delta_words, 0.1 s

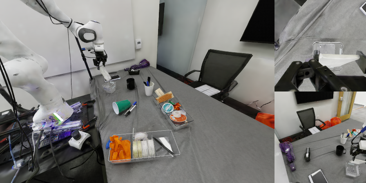R -350 300 853, -19 98 9, 42 0 91, 65. Camera 553, -4 57 82, 100 6 0

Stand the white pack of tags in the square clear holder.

R left 7 down 17 away 1 tipaway 1 ccw 1 tipleft 2 close 40
